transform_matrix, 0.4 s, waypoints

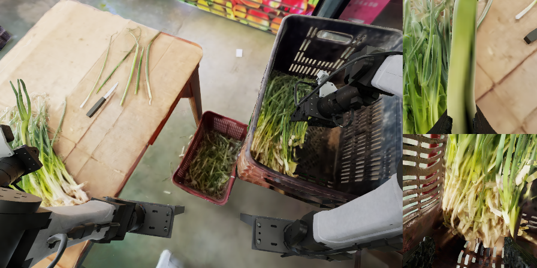R 324 -244 76, 5 27 -96, -6 -96 -27, 57. L 136 520 122, 58 35 -74, 51 -86 -2, 13. Camera 55 5 615, 34 9 -94, 11 -99 -5
right matrix: 0.997 -0.055 0.052 0.324 -0.067 -0.961 0.267 -0.244 0.035 -0.270 -0.962 0.076; gripper: 0.057
left matrix: 0.641 0.507 0.576 0.136 0.364 -0.861 0.354 0.520 0.676 -0.017 -0.736 0.122; gripper: 0.013

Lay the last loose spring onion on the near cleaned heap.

right matrix: 1.000 0.001 0.018 0.299 -0.004 -0.952 0.306 -0.269 0.018 -0.307 -0.952 -0.022; gripper: 0.056
left matrix: 0.562 0.630 0.537 0.041 0.475 -0.777 0.414 0.560 0.678 0.022 -0.735 0.112; gripper: 0.000
